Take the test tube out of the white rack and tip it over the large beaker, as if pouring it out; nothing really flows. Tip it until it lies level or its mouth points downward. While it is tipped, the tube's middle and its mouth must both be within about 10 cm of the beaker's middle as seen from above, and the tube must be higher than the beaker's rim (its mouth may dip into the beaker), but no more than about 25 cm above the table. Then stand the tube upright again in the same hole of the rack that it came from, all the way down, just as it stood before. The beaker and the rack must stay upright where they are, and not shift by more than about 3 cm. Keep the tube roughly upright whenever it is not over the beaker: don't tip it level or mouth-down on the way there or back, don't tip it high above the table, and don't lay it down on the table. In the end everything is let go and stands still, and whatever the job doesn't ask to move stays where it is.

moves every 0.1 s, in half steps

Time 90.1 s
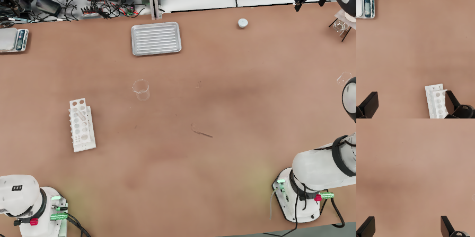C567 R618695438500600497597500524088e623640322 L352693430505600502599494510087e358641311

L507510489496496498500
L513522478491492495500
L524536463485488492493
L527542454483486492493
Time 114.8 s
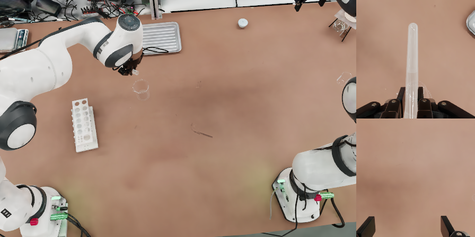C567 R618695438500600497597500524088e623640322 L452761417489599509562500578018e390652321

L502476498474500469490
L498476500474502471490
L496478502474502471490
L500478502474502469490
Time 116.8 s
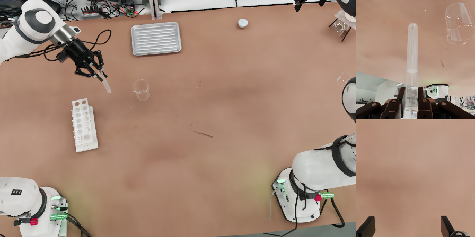C567 R618695438500600497597500524088e623640322 L427743396562561450563500578018e364648325

L471500463
L466502456
L451498442
L463496458
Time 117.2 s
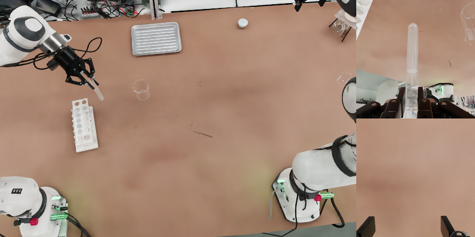C567 R618695438500600497597500524088e623640322 L419743387562560451562500578018e362644317

L469498459
L464502452
L448498440
L467496462
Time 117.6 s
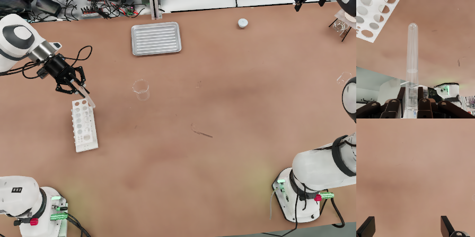C567 R618695438500600497597500524088e623640322 L412742378563560451562500578018e361641309

L476502469
L476508467
L465506460
L477500475
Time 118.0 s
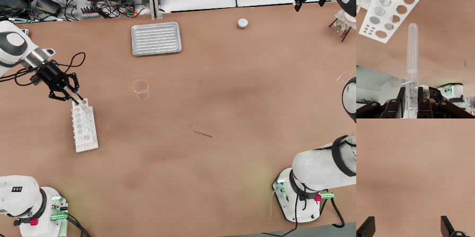C567 R618695438500600497597500524088e623640322 L406743372563560451562500578018e361639304

L488506483
L490516485
L486518484
L486512488
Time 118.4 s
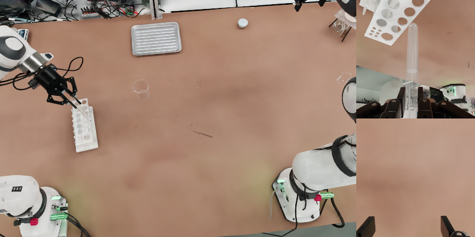C567 R618695438500600497597500524088e623640322 L404746369562560450562500578018e360639303

L489506489
L493504493
L495508495
L498512496
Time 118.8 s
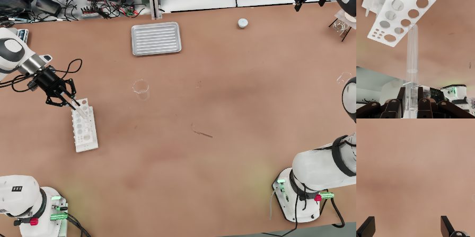C567 R618695438500600497597500524088e623640322 L403747368562560450562500578018e360638302

L498516496
L498512498
L498506500
hold
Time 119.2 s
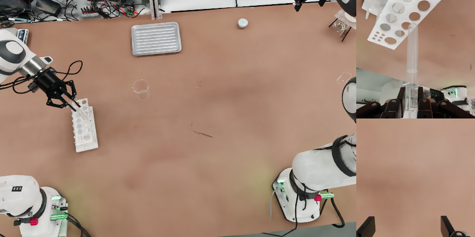C567 R618695438500600497597500524088e623640322 L403749367562561450562500578018e360639303

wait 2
L498506504
L497512510
L499520508
L500524504
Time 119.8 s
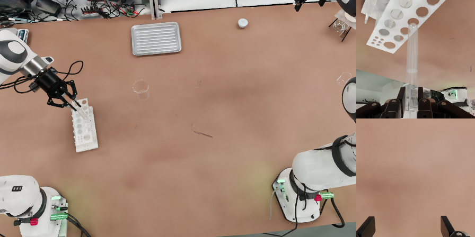C567 R618695438500600497597500524088e623640322 L403751369562560450563500578018e360639306

L500526500
L500526500
L500536500
L502546500
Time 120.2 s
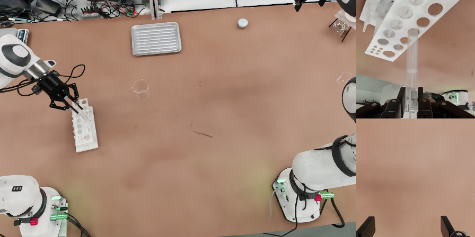C567 R618695438500600497597500524088e623640322 L402758369562561450563500578018e359641309

L502550500
L504544502
L502534502
L502518502
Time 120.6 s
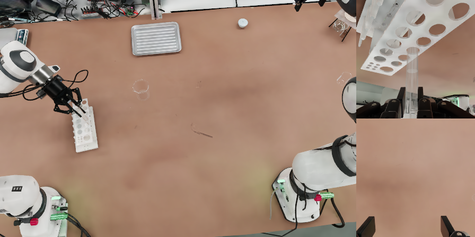C567 R618695438500600497597500524088e623640322 L402766369562560450563500578018e359643314

L502516500
L502516502
L504520500
L504518502
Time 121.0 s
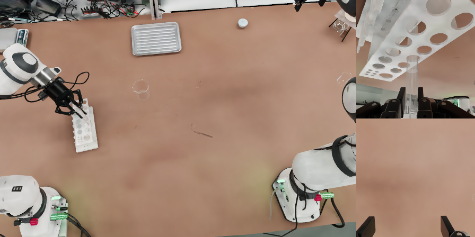C567 R618695438500600497597500524088e623640322 L402770369562560450563500578018e359644317

L502512502
L502512502
L502514500
L502512500
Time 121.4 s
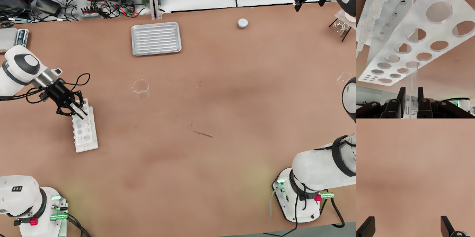C567 R618695438500600497597500524088e623640322 L403772369562560450563500578018e359645318

L502506500
L502504500
L502504500
L502504500
L502504500
L500504500
L500504500
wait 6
L500504500502500502522
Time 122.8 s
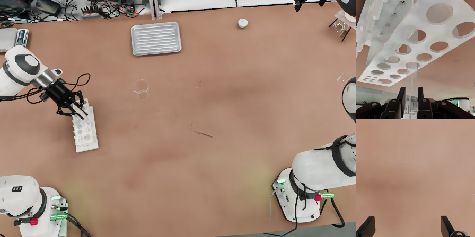C567 R618695438500600497597500524088e623640322 L403772369562560450563500578018e359645318

L500504500502500502522
L500504500502500502536
L500494500498500498528
L498492502500500500535
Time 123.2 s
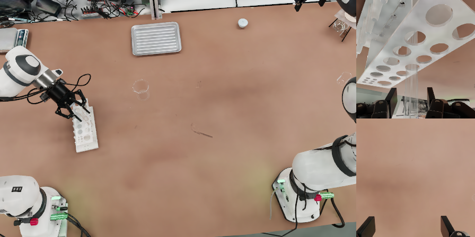C567 R618695438500600497597500524088e623640322 L403773369562561451563500578047e359645318

L498496502500500500526
L493490505500500500518
L485482510500500500509
L470458522
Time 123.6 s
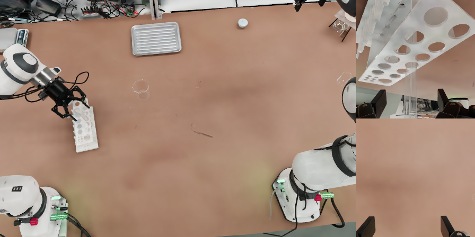C567 R618695438500600497597500524088e623640322 L401770371562561451562499578070e359644317

L461442527
L461426529
L467422524
L478422517
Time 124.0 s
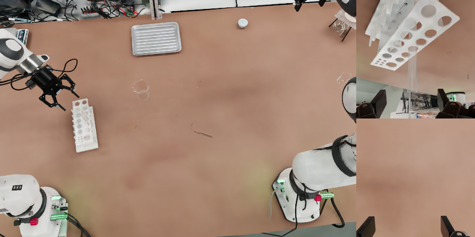C567 R618695438500600497597500524088e623640322 L394756376562561451562499578070e357643313

L481422510
L490442503
L494460501
L500486500
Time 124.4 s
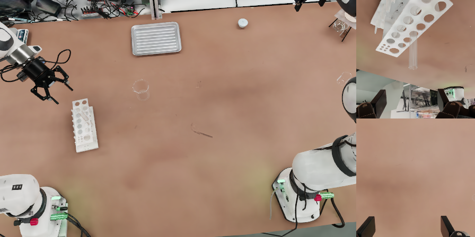C567 R618695438500600497597500524088e623640322 L392745377562561451563499578070e357641309

L498496500
hold
hold
hold
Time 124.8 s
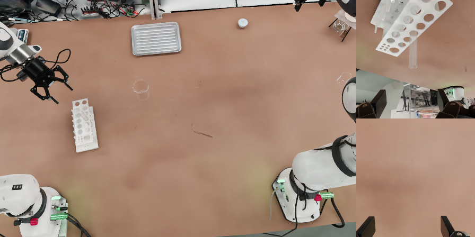C567 R618695438500600497597500524088e623640322 L392745377562561451563499578070e357641309

hold
hold
hold
hold
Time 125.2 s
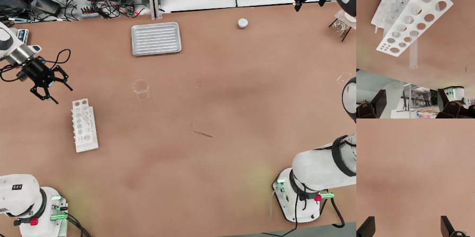C567 R618695438500600497597500524088e623640322 L392745377562561451563500578070e357641309

hold
hold
hold
hold
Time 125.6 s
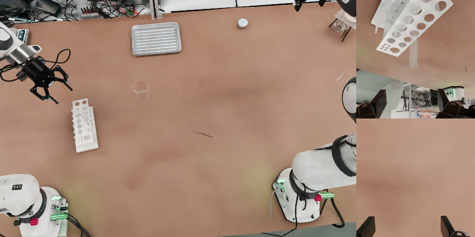C567 R618695438500600497597500524088e623640322 L392745377562561451563500578070e357641309

done
